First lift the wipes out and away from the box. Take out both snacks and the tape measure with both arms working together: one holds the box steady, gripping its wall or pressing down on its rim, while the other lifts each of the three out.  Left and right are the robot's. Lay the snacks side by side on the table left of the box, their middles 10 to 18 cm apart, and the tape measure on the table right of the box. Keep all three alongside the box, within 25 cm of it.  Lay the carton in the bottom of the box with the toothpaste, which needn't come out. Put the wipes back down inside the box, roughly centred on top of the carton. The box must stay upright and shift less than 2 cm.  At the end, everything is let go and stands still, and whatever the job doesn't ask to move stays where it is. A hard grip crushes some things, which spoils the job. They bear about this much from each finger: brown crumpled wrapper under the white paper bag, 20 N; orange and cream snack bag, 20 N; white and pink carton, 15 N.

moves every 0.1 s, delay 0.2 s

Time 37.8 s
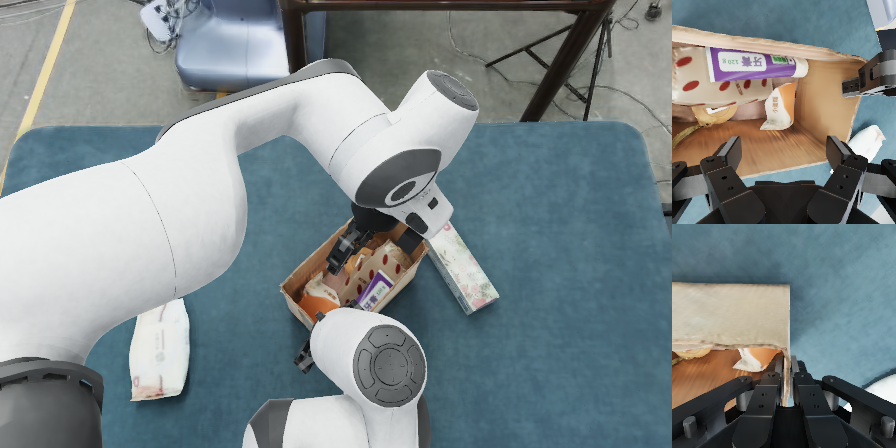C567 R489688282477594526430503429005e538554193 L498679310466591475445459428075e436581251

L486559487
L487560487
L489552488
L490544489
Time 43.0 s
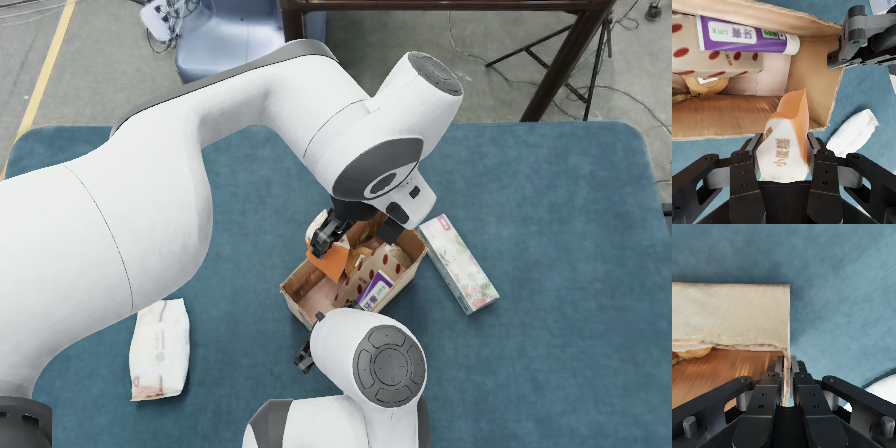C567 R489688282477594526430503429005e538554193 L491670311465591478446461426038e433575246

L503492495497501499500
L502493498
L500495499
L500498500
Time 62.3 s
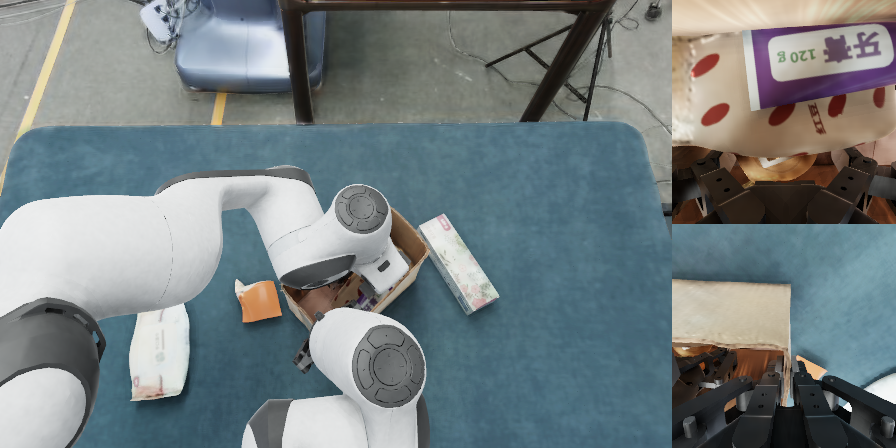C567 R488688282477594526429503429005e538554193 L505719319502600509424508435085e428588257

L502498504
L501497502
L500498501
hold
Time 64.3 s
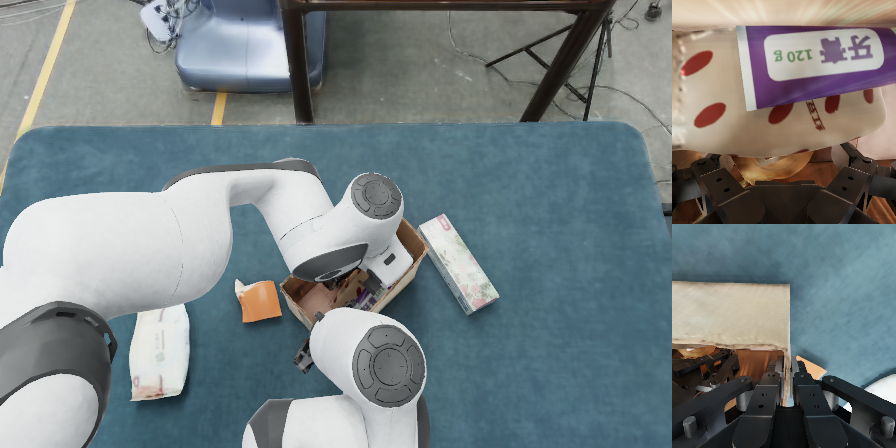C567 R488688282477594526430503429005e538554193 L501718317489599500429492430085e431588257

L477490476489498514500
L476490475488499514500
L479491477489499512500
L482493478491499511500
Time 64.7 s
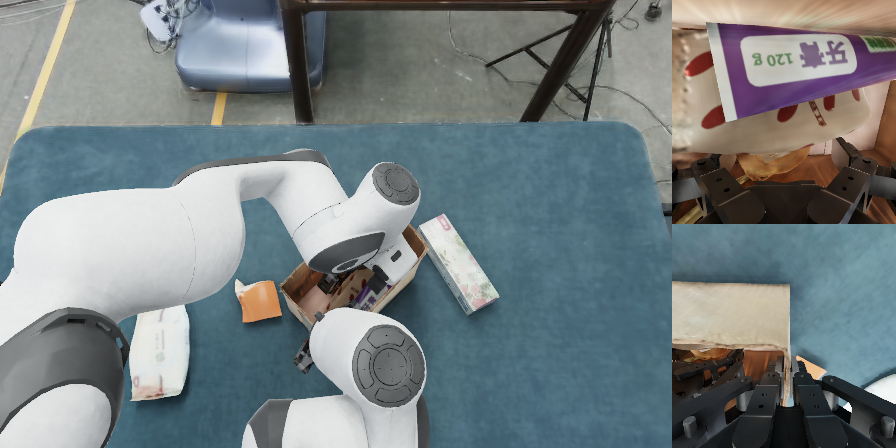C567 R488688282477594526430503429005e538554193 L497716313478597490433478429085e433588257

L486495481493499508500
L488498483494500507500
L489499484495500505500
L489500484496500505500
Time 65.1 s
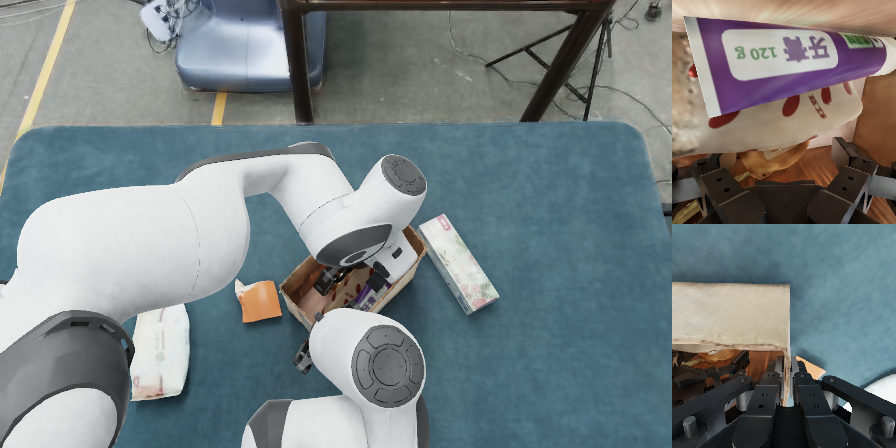C567 R488688282477594526430503429005e538554193 L495714311473595486435471430085e434588256

L493500489497501503500
L497499494499502502500
L504499503502504498500
L511498512505505495500
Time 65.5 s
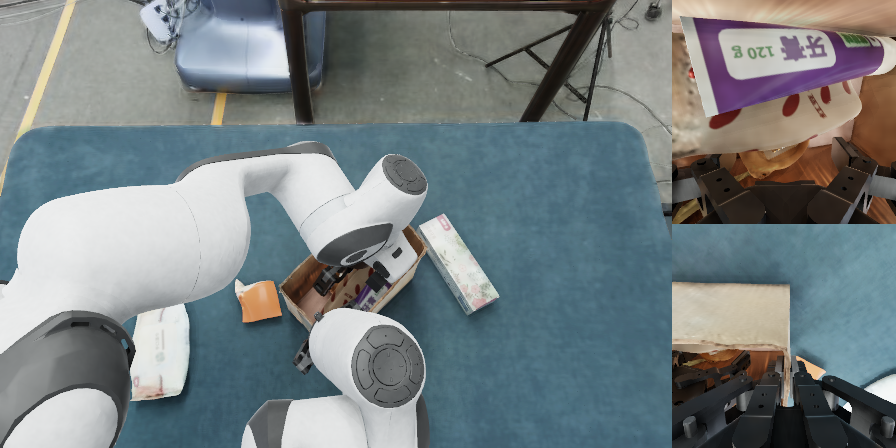C567 R488688282477594526430503429005e538554193 L495714311473595486434471431085e434588256

L518497520509507490500
L522497527512508487500
L516497523511506489500
L506498516508504493500
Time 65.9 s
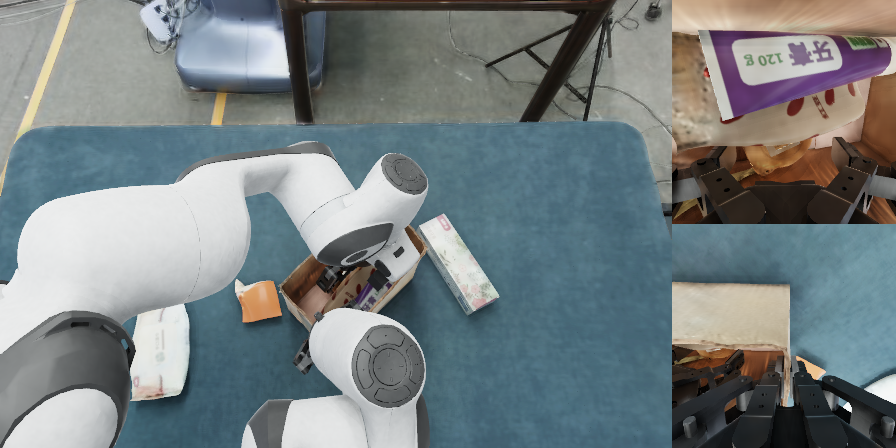C567 R488688282477594526430503429005e538554193 L499713314479597490429478433085e434588256

L498499509506503497500
L496500507505502499500
L496499507505502499500
L496499507505502499500
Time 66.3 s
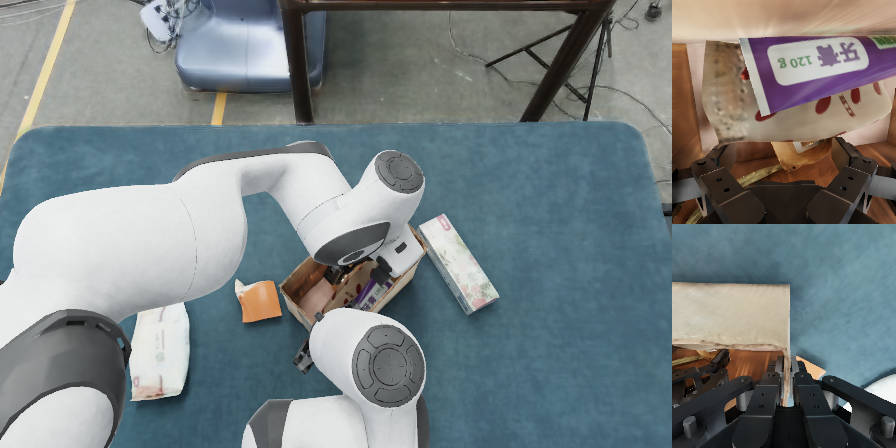C567 R488688282477594526430503429005e538554193 L502713317484599494427484434085e433588257

L496499506504501499500
L496499504
L497500502
hold
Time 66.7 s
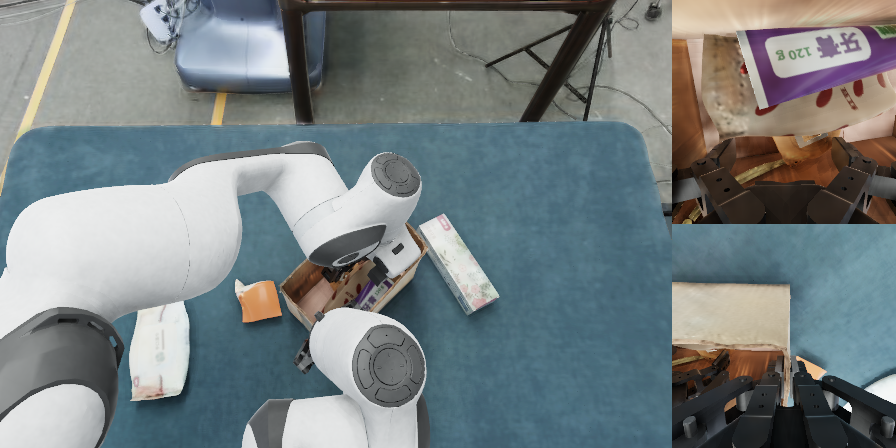C567 R488688282477594526430503429005e538554193 L501713318485599497425487435085e432588257

hold
hold
hold
hold
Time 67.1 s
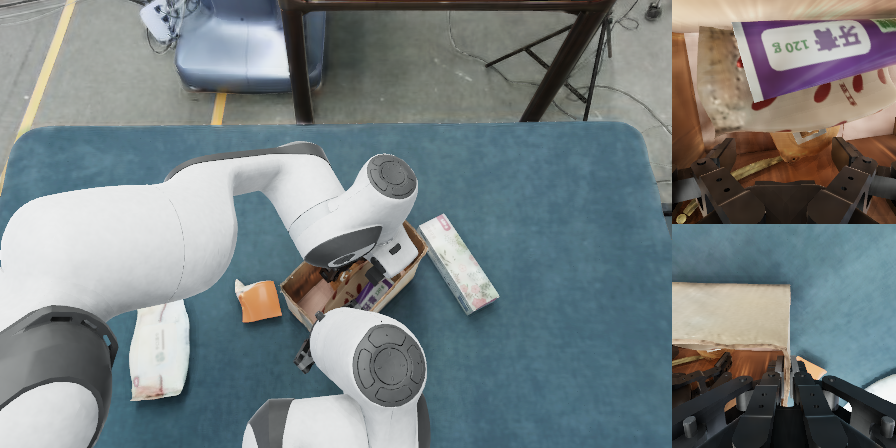C567 R489688282477594526430503429005e538554193 L501713318485599498426488434085e431587257

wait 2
L503498503503502498500
L506498505506504494500
L508497506508505491500
L507497504508506490500
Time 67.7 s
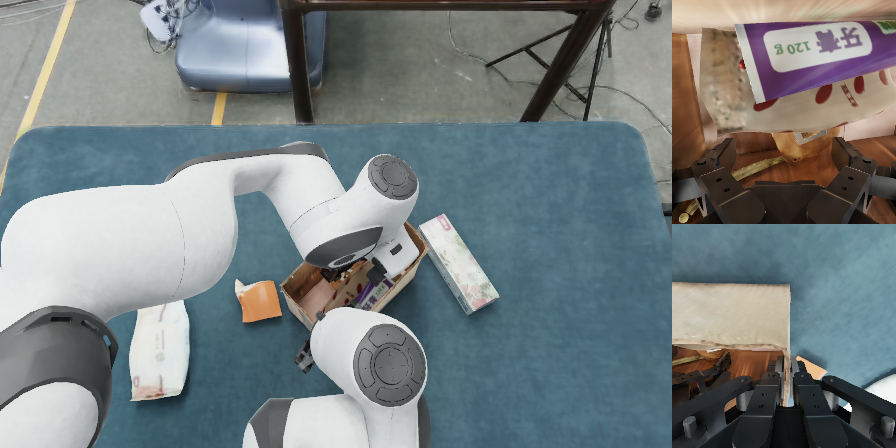C567 R489688282477594526430503429005e538554193 L503713319488599500424491435085e431587256

L505497500505507492500
L505497497502508494500
R498500499 L505497493499509497500
R498500499 L504497492497510499500
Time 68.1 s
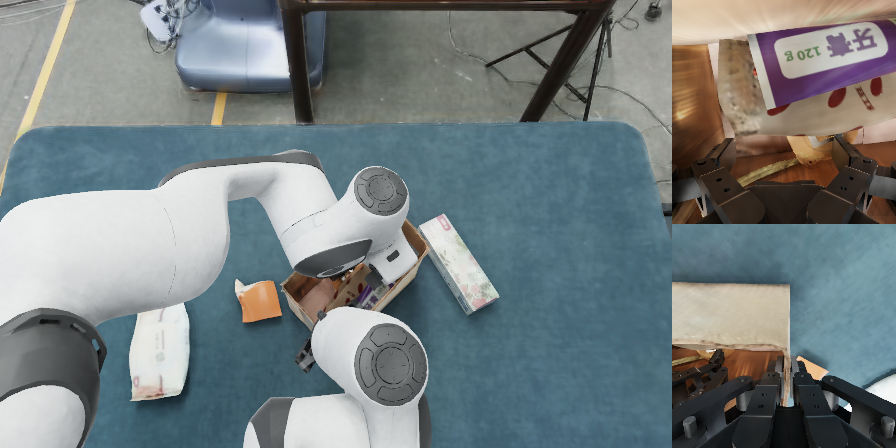C567 R489688283477594526429503429005e538554193 L505713320497600507421502439085e429586256

R498500499 L499497492495507502500
R498500499 L494496492494504505500
R498500499 L491496491492502507500
R498500499 L491495491491502508500
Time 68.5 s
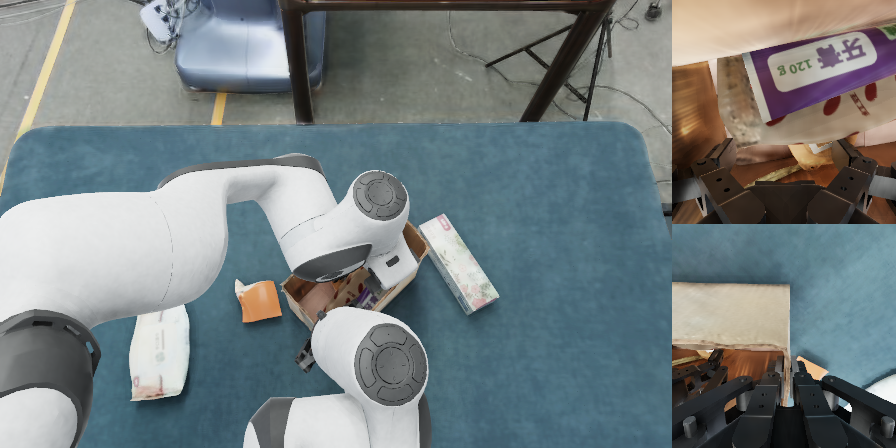C567 R489688283477594526429503429005e538554193 L506712318496600506417500444085e429586255

R498500499 L491494491490501509500
L491495489489501509500
L492497488489501508500
L493499487489501508500
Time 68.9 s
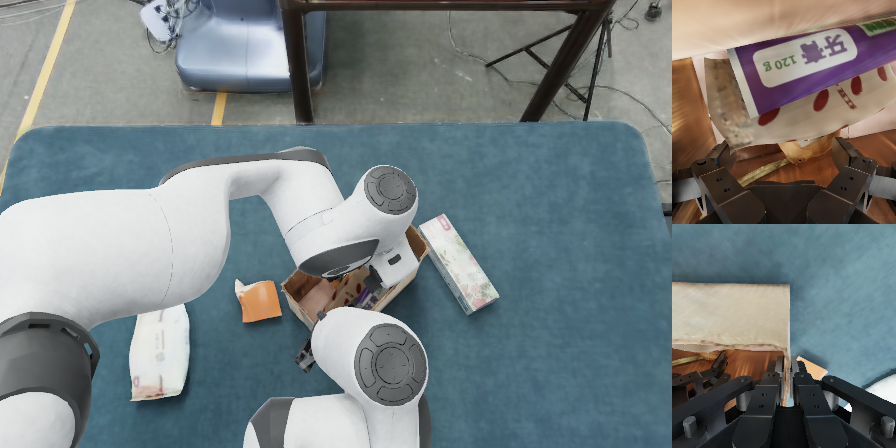C567 R489688283477594526429503429005e538554193 L503710318489599503418492444085e430585255

L495501487490501506500
L496503488491501504500
L498505490492501502500
L499506491492502500500
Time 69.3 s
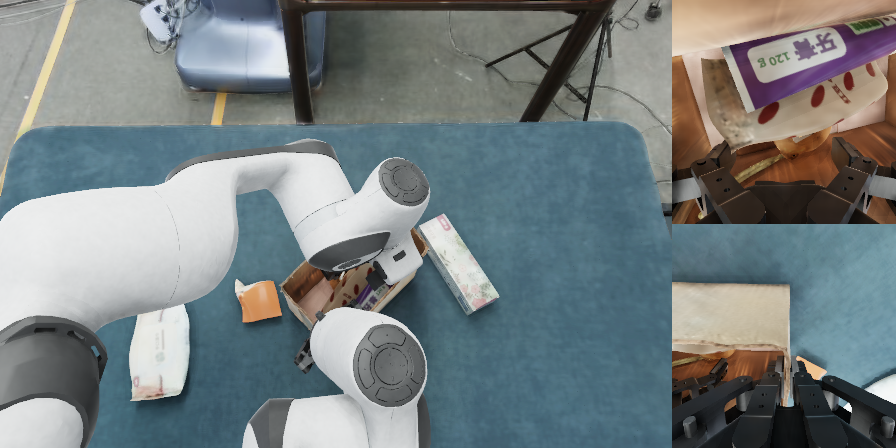C567 R488688282477594526430503429005e538554193 L502709317483599501418486444085e431585255

L502508495493502499500
L505510498494503498500
L505510498494503498500
L505510498494502498500
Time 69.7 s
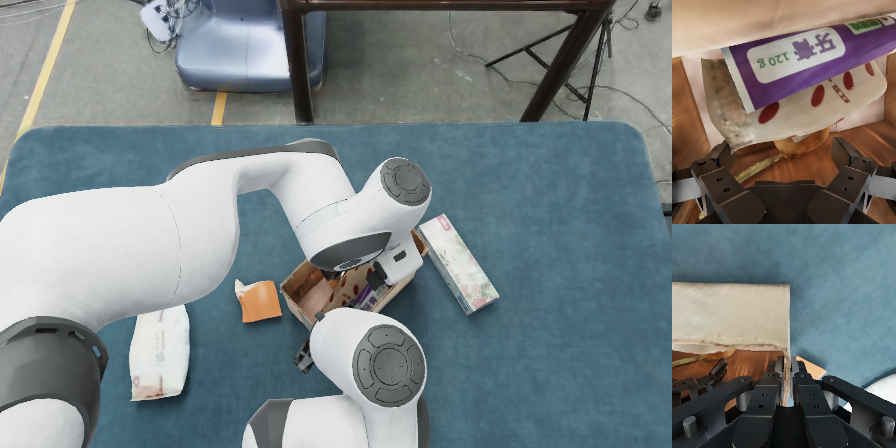C567 R488688282477594526430503429005e538554193 L502709317483599501418486445085e431585255

L505510498494502498500
L505510497494502498500
L505509497494502498500
L505509497494502498500
L505508497495501498500
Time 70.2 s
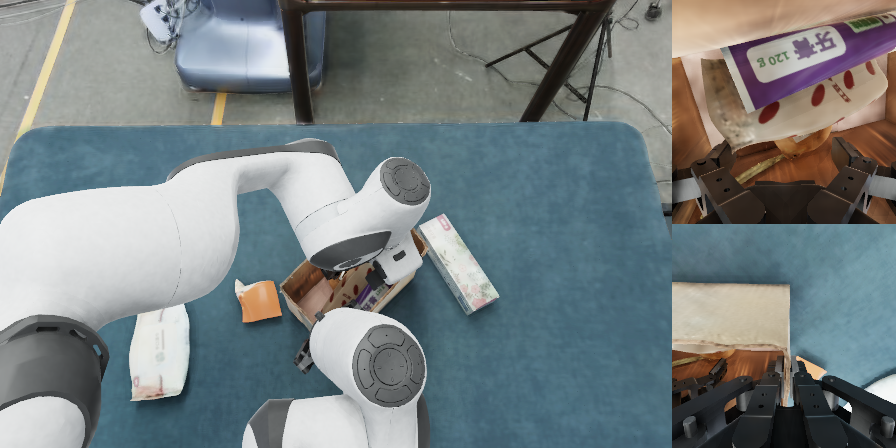C567 R488688282477594526430503429005e538554193 L502709317483599500417486446085e431586256

L504506498496500499500
L503503498
hold
L499497501
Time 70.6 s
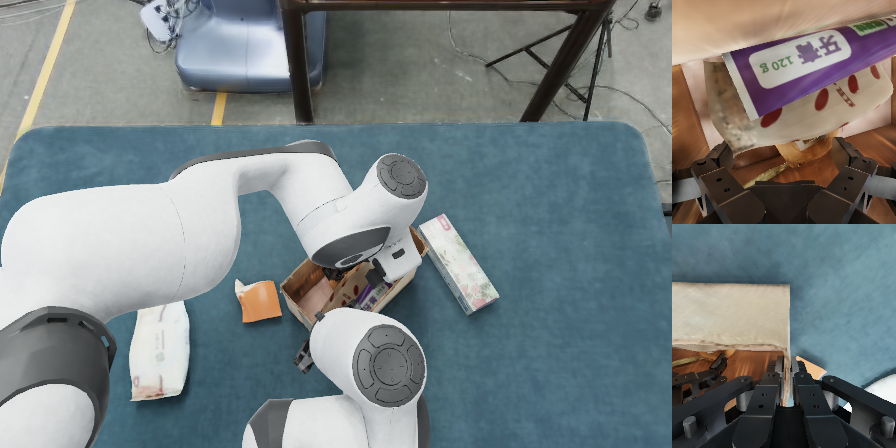C567 R488688282477594526430503429005e538554193 L503712316485599496416485447085e431588257

L498495503
L498495503
L499495502
L499496501
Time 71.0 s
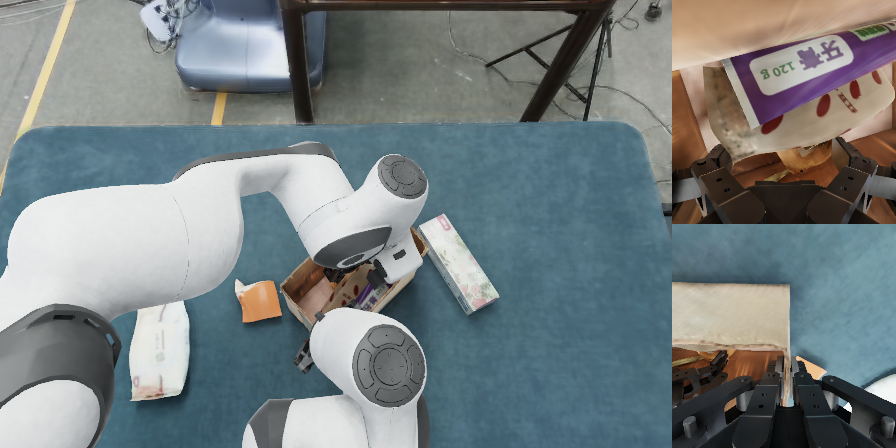C567 R488688282477594526430503429005e538554193 L504712316485599495417485447085e432588257

L499497500
L499498499
L499498499
L499498499
L502501500504503495500
L506504502506506490500
L503504500504506495500
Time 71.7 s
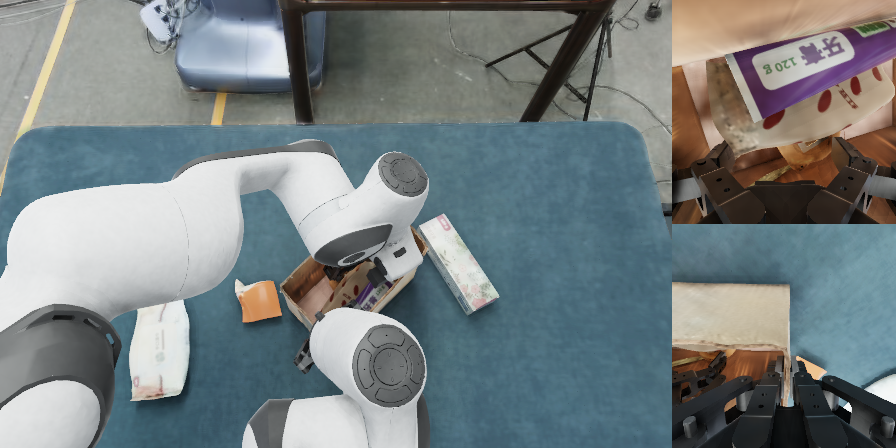C567 R488688282477594526430503429005e538554193 L504712317485599496416485447085e432588257

L496504497500505501500
L494498496498503506500
L494493496496502509500
L496487497495500510500
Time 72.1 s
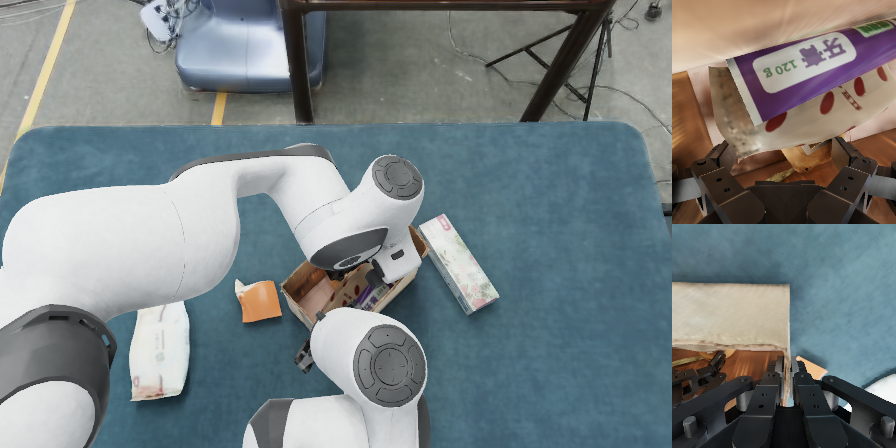C567 R489688282477594526429503429005e538554193 L504713316487599496414487450085e432588257

L498485496494500510500
L497483494493499509500
L496482493493499509500
L495482492492498510500
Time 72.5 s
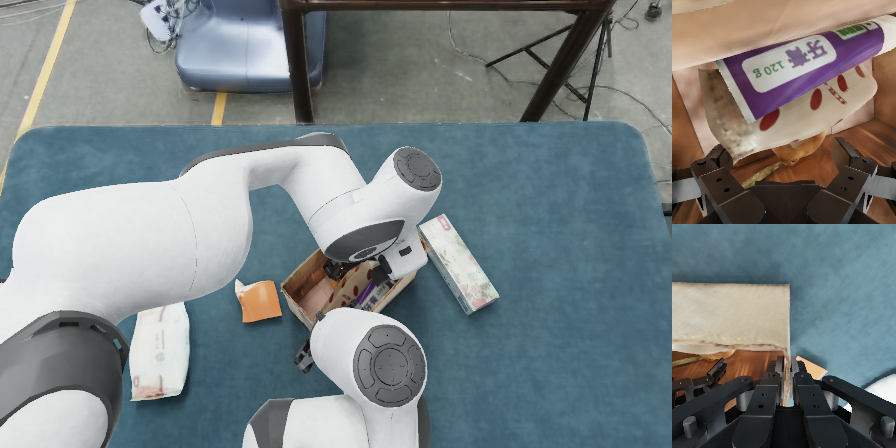C567 R489688282477594526429503429005e538554193 L503707315475596491417474451085e435588256

L494481492491498511500
L494481491489498514500
L494482491488498516500
L496485492487498517500
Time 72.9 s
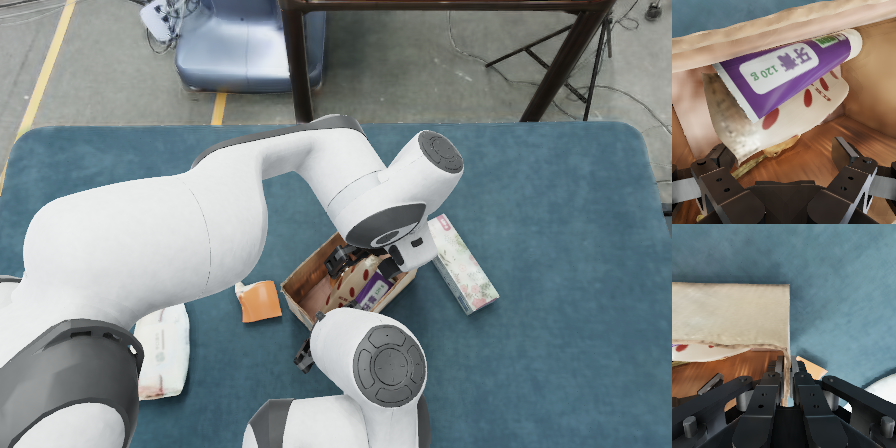C567 R489688282477594526429503429005e538554193 L501700313465592484421462452085e439588256

L498490493487498516500
L499493493487497513500
L499494493488497511500
L499497494489496509491
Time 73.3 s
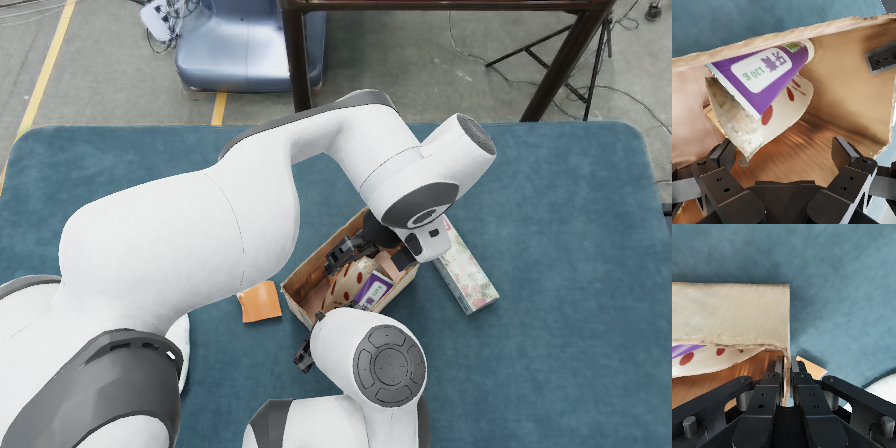C567 R489688282477594526429503429005e538554193 L499691310450583475430444456085e446592256

L499499494491496508491
L499503494492497507479
L499506493492497507487
L499508493492497507480
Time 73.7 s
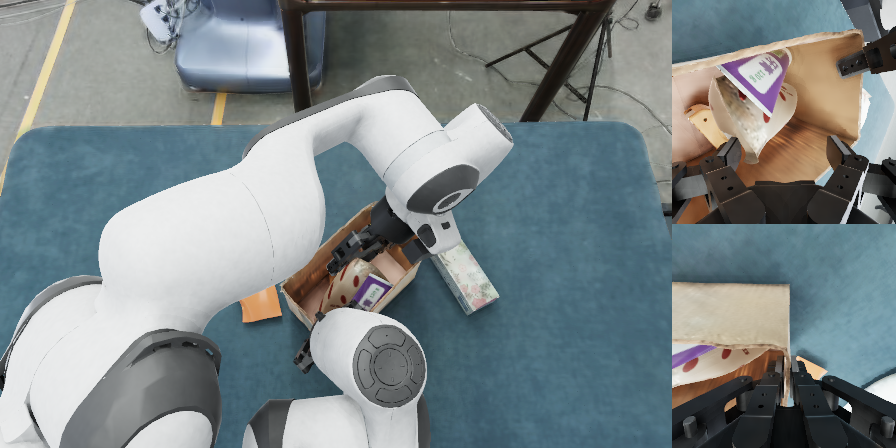C567 R488688282477594526429503429005e538554193 L499687308444576468436435459075e452597257

L499510493492497508491
L500512494493498506482
L501514496495498504490
L500514497496498502491
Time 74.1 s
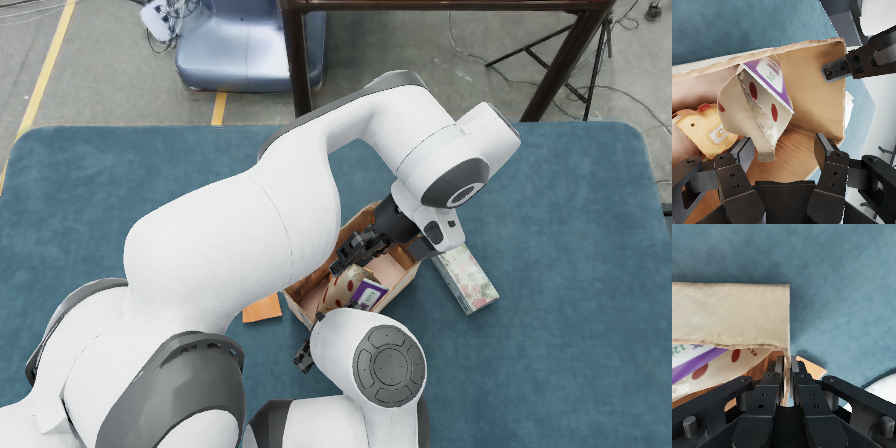C567 R488688282477594526429503429005e538554193 L498685307439570463441429462054e455600258

L499512499497498501500
L498510501
L498509503
L499509503
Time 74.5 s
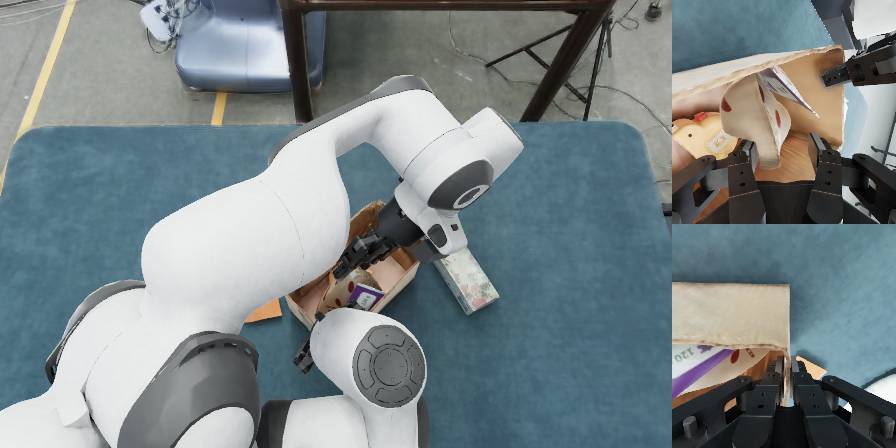C567 R488688282477594526430503429005e538554193 L499687305438568461442427464045e457603258

L500507502
L500504502
hold
hold
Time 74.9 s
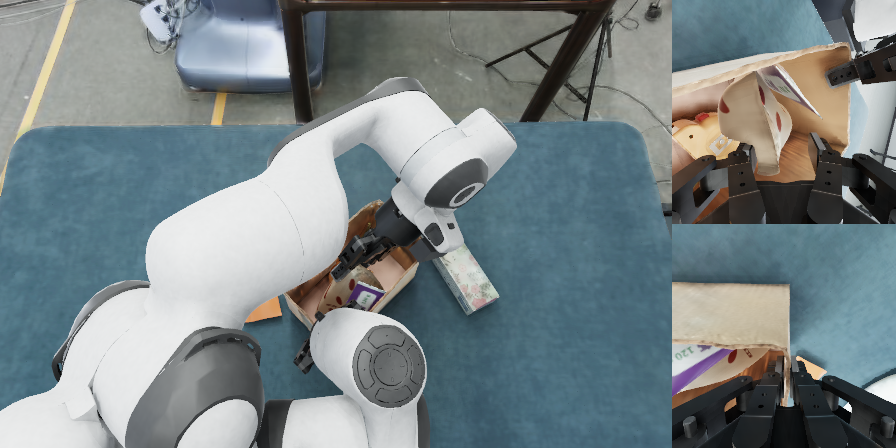C567 R488688282477594526430503429005e538554193 L498689306439568459443427464045e457605259

L500497500
L500498500
L499498500
L499498501
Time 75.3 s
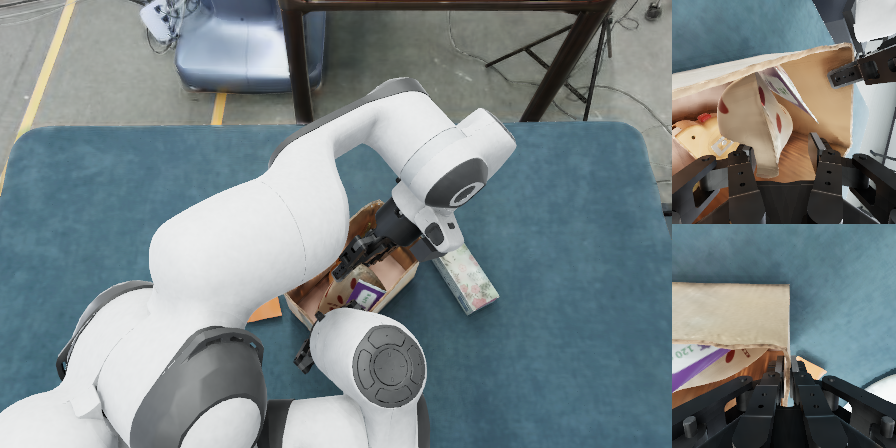C567 R488688282477594526430503429005e538554193 L499689306439568459443427464045e457605259

L498498501
L498498501
L498498500
L498498500
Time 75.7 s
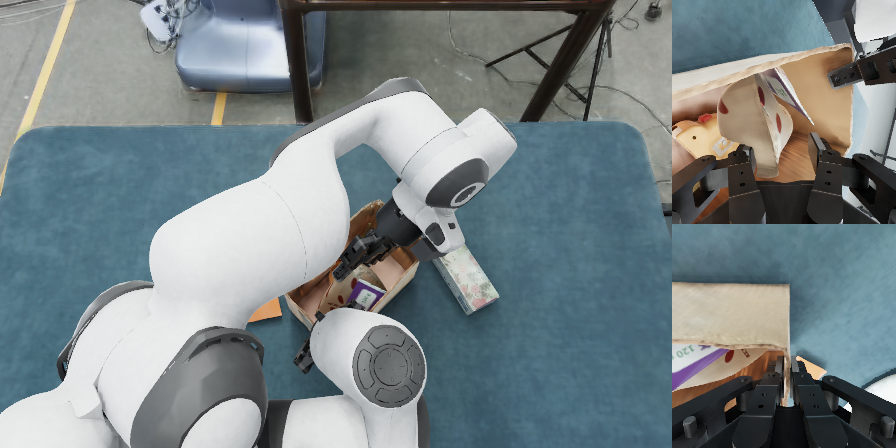C567 R488688282477594526430503429005e538554193 L499689306439568459442427464045e458605259

L498498500
L498499500
hold
hold
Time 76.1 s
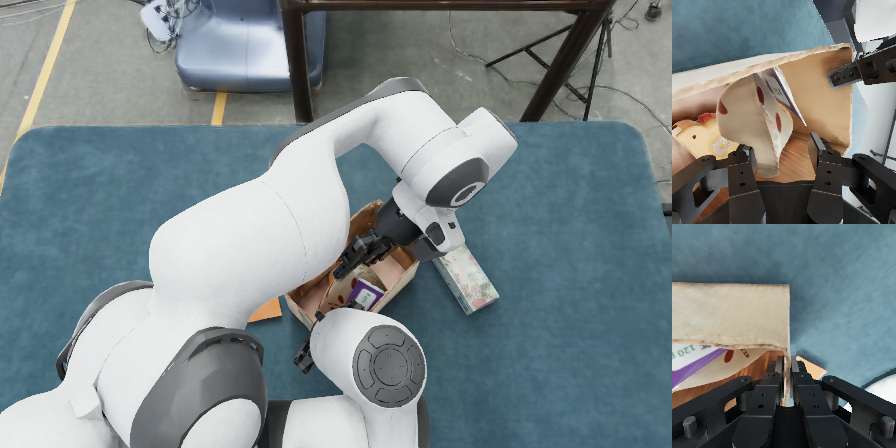C567 R488688282477594526430503429005e538554193 L499689306439568460443427463045e458605259

hold
hold
hold
hold
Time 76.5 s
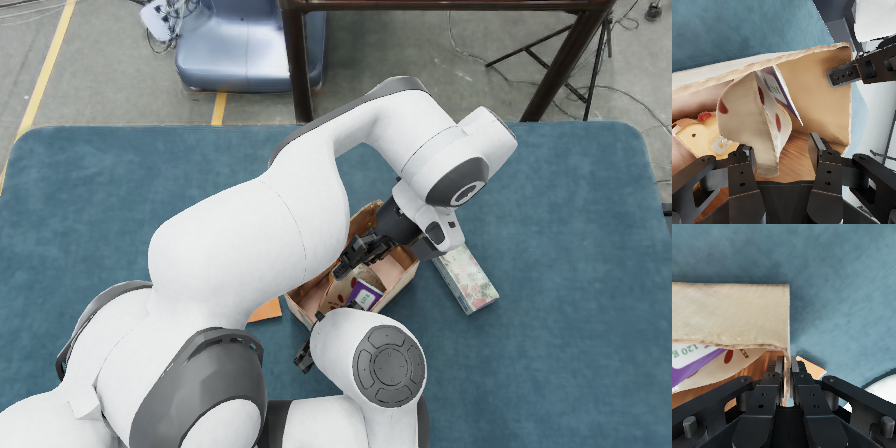C567 R488688282477594526430503429005e538554193 L499689306439568460443427463045e457605259

hold
hold
hold
hold
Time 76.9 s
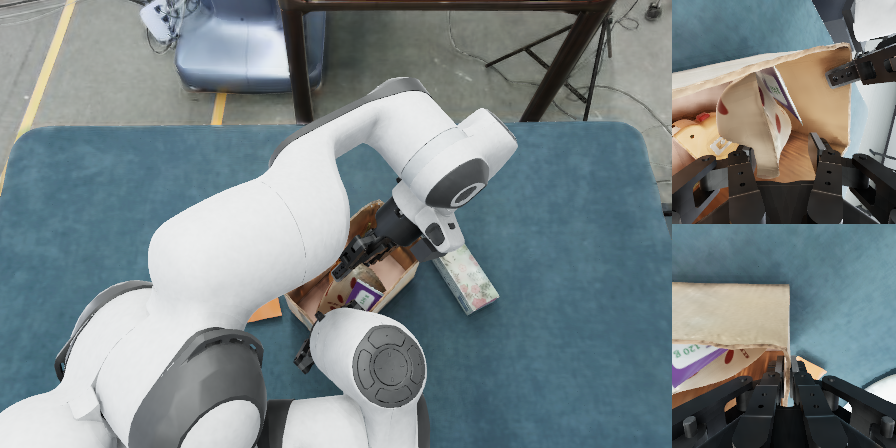C567 R488688282477594526430503429005e538554193 L499689306438568460443426464045e457605259

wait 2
L503498503
L505496505
L507493507
L509491508
L508492507
L507494506
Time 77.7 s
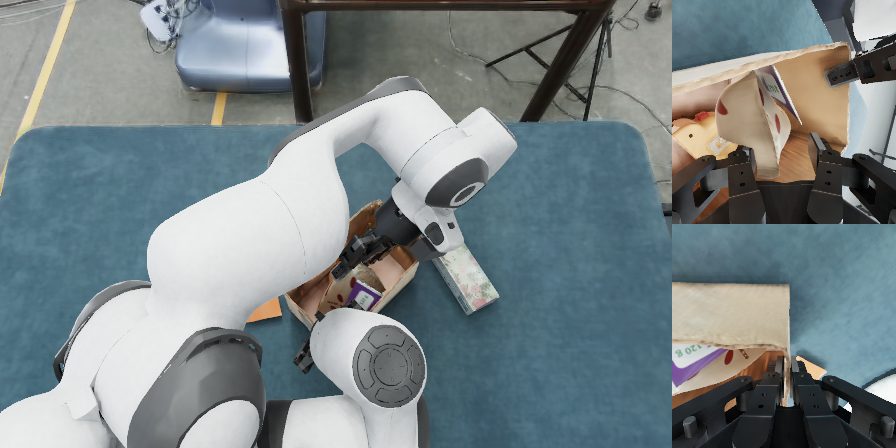C567 R488688282477594526430503429005e538554193 L499688307439568460443427463045e457605259

L506497504
L505498504
L505499503
L505499503
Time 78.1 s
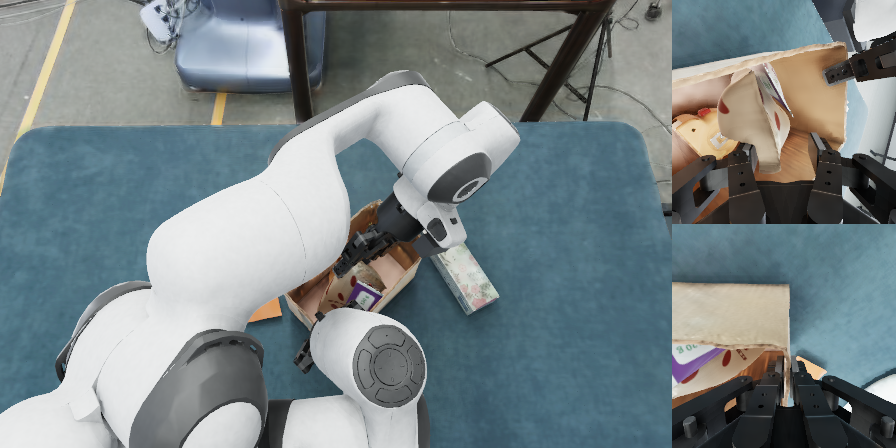C567 R488688282477594526430503429005e538554193 L499687307439569460443427462045e458605258

L505500504
L505501504
L503502504
L501502504
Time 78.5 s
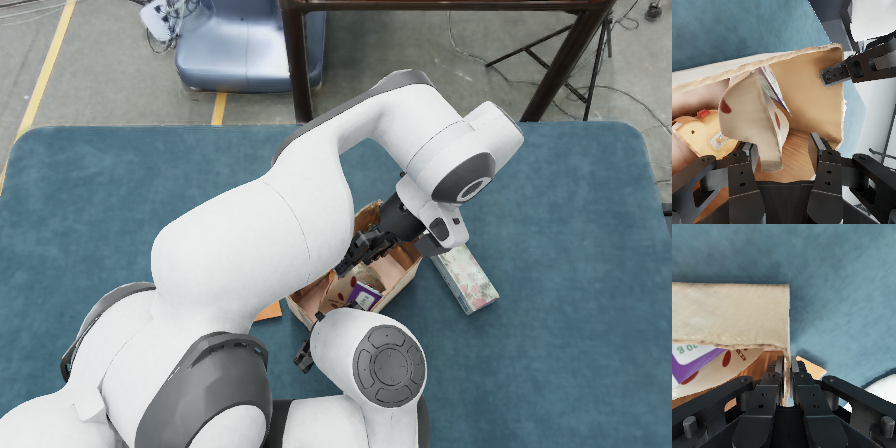C567 R488688282477594526430503429005e538554193 L500686307438568460443427464045e459606258

L499502503
L499501502
hold
hold
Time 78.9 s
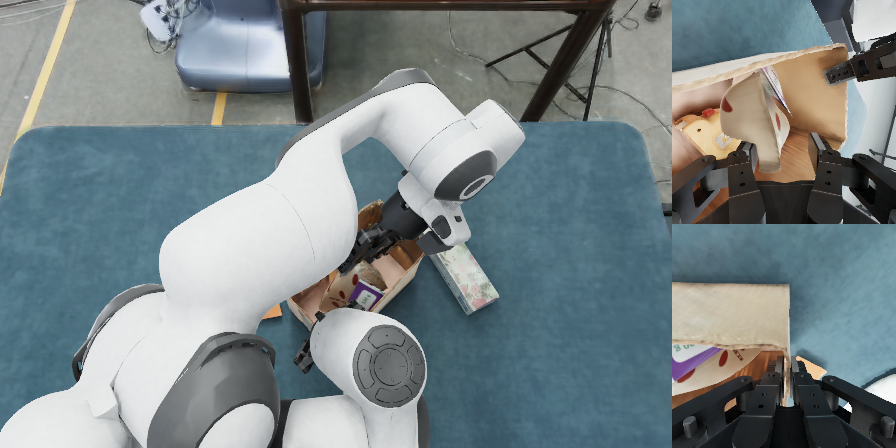C567 R488688282477594526430503429005e538554193 L501687308439568460443427463045e460607258

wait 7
L502495501502500498500
L504492503503500497500
L504492503503500497500
L503494503502500497500
L502497502502500498500
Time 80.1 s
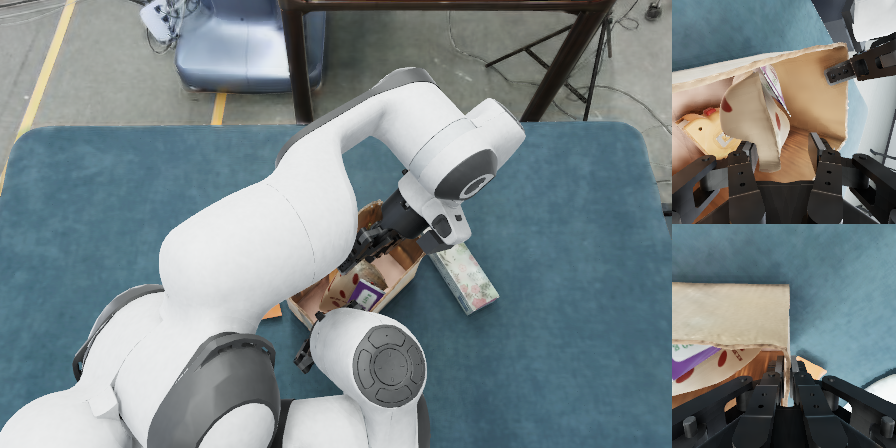C567 R488688282477594526430503429005e538554193 L501686308439569460442427463045e460607258

L501500502
L501501502
L501501501
L501501501
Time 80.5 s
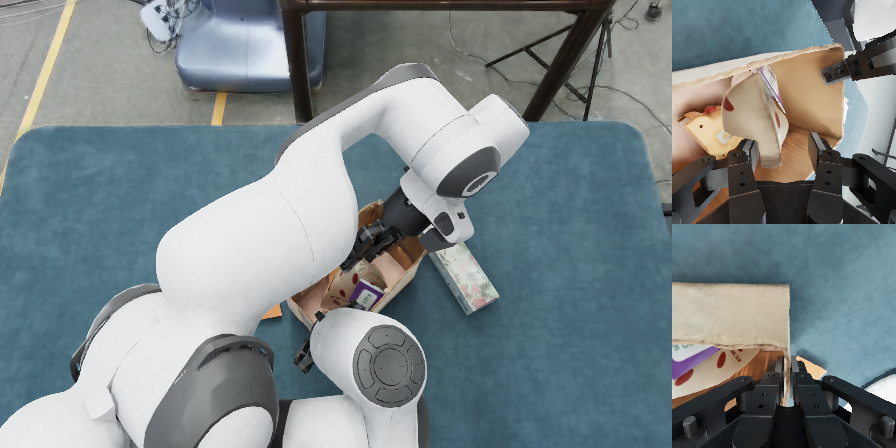C567 R488688282477594526430503429005e538554193 L502685309439569461442428463045e460606258

hold
hold
hold
hold
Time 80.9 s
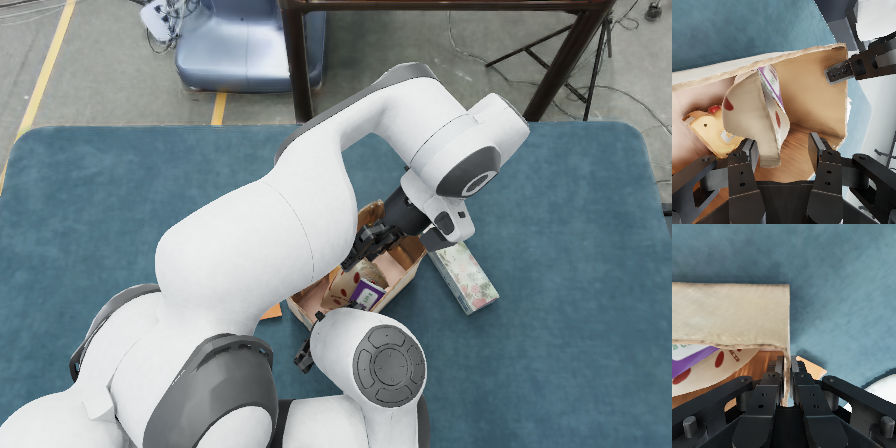C567 R488688282477594526430503429005e538554193 L502685309440570461441429462045e460606258

hold
hold
hold
hold
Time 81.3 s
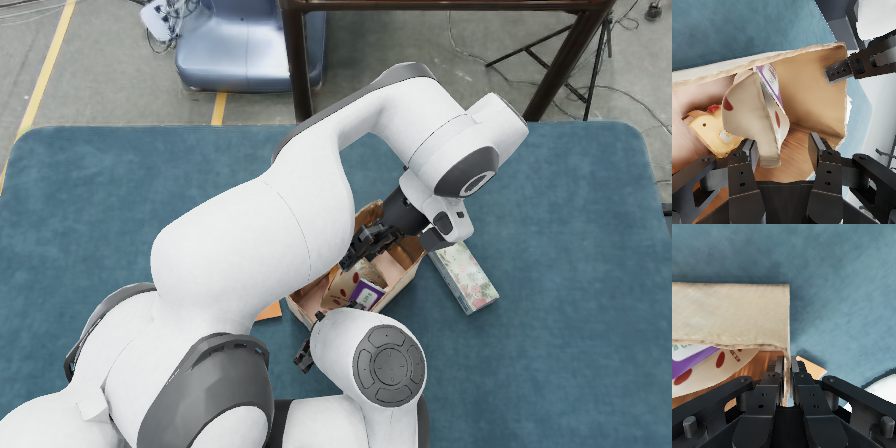C567 R488688282477594526430503429005e538554193 L502685309440570462441429462045e459605258

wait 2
L500501500
hold
L500501500500499500476
L501501500500499500476
L501501500500499500477
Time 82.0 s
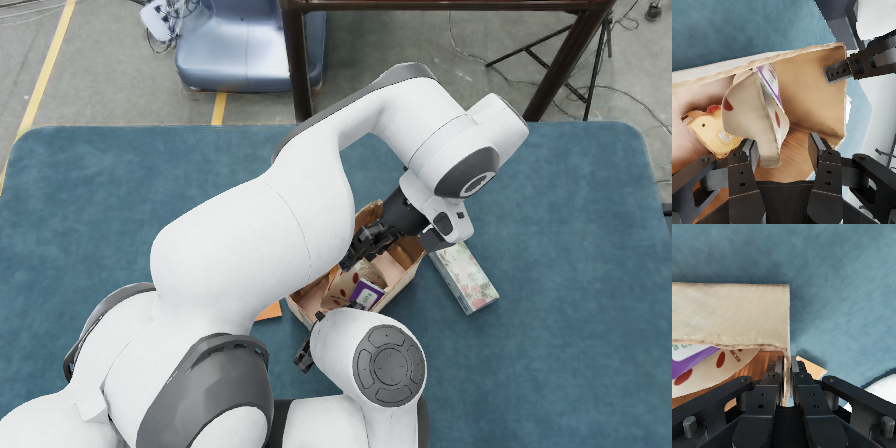C567 R488688282477594526430503429005e538554193 L502685309440570462441429462043e459605258

L501501500500500499491
L501499501
L501497501
L500491503
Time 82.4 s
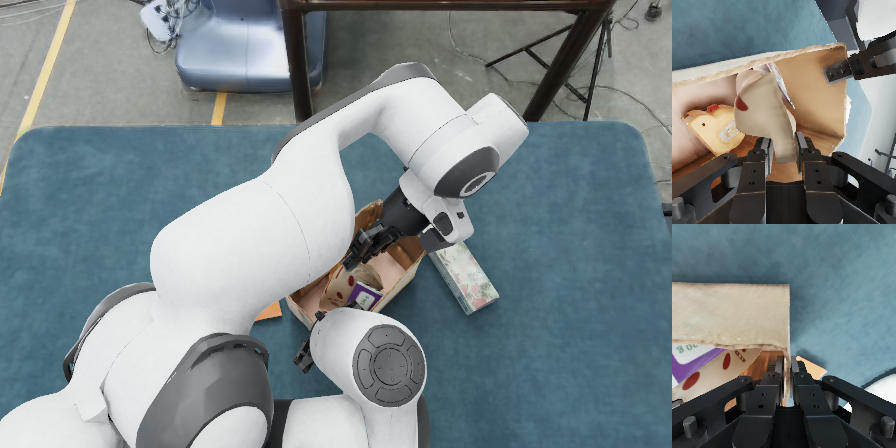C567 R488688282477594526430503429005e538554193 L502685309440571462441429461020e459605258

L499485505500499498500
L498479513502496496500
L497475519503494494500
L501476522508492487500
L506480522512492481500
L510484516515492477500
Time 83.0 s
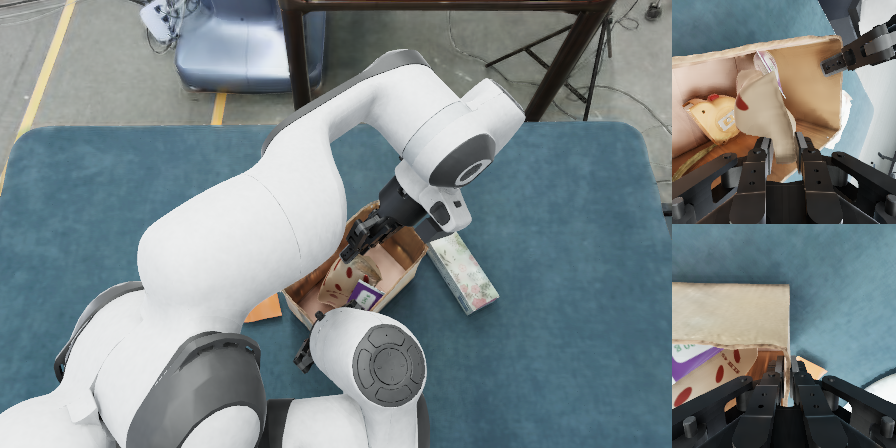C567 R488688282477594526430503429005e538554193 L501680314445575463439434456020e455602258

L510485509516493476500
L510487502517493477500
L510488499518493477500
L509488497519492477500
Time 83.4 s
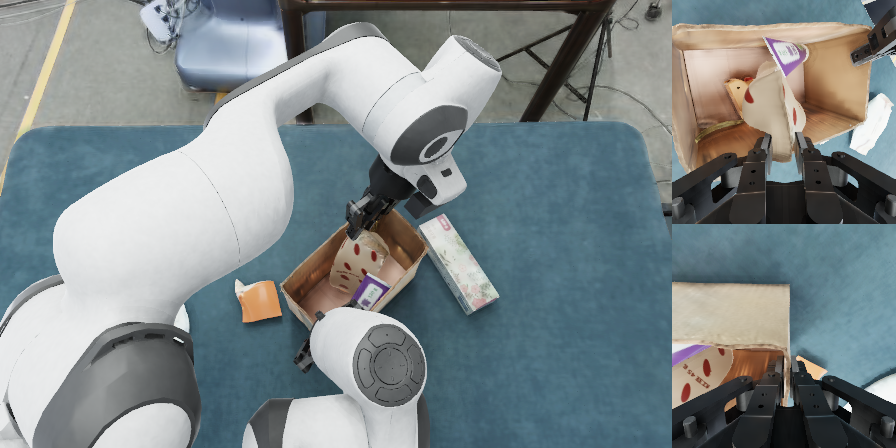C567 R489688282477594526429503429005e538554193 L505676322468591474430459442020e444591256

L509487496520491478500
L501474491515491483500
L494461487510492489500
L489446485505492495500
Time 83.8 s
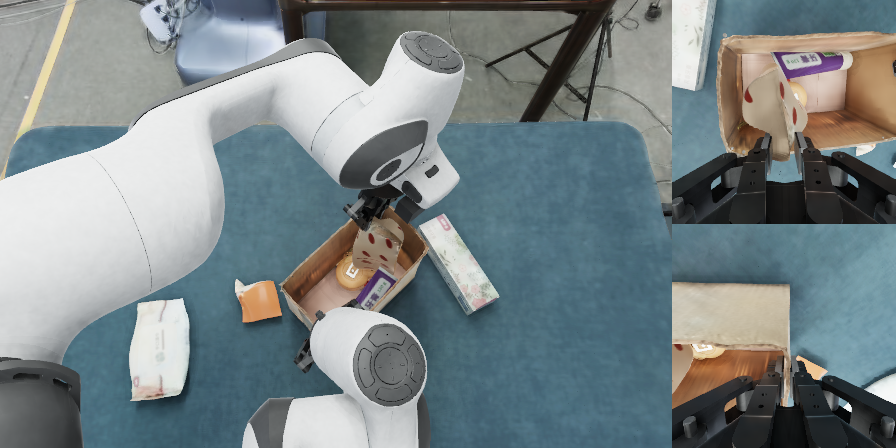C567 R489688283477594526429502429005e538554193 L509672324492599492428489431020e433577247

L488437486503493498500
L489433487501493499500
L488433486500494500500
L491451489499496500500
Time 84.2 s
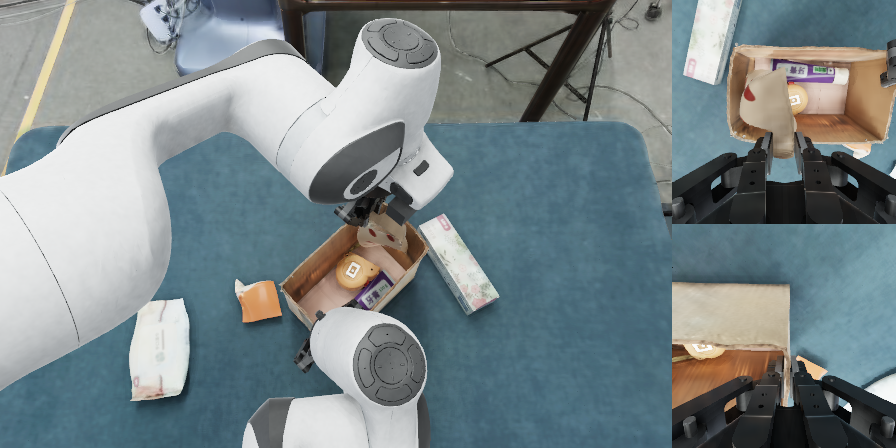C567 R489688283477594526429502429005e538554193 L506657320497600497433496426020e429568236

L495469493
L499484496
L501493497497500498500
L502495497496501498500
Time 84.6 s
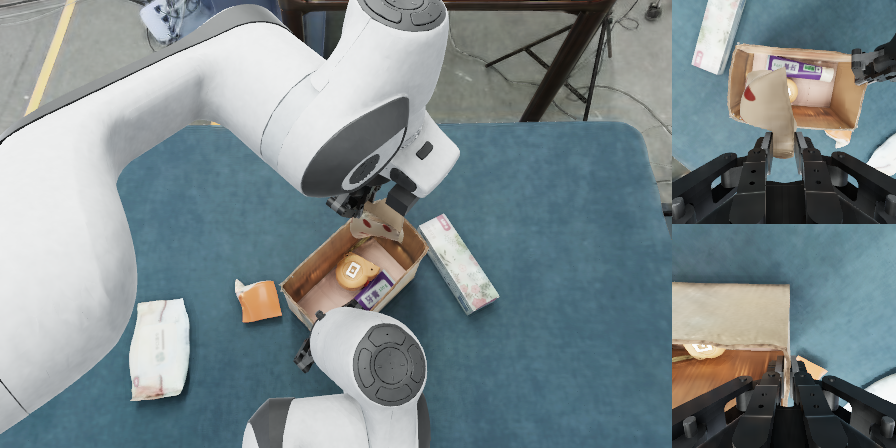C567 R489688283477594526429502429005e538554193 L503646318495600499436496423020e429563229

L501495499497501498500
L501495501
L502495502
L502497502
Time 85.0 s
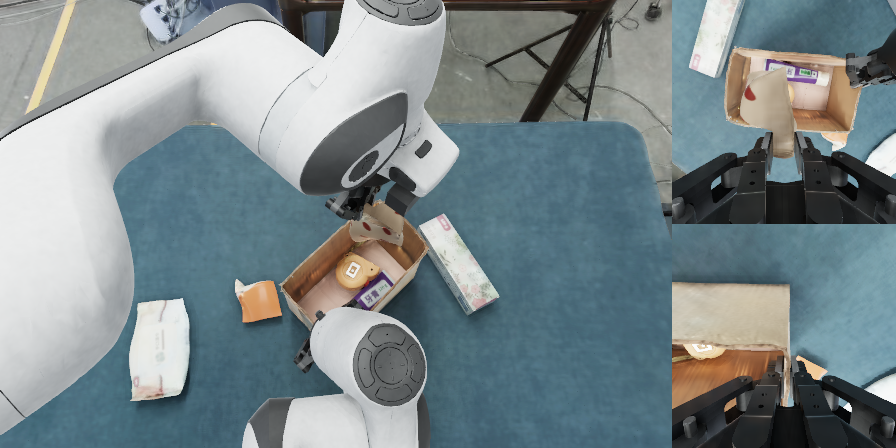C567 R489688282477594526429502429005e538554193 L503646317496600496436495423020e429563229

L502499501
hold
L501502500
L501502500
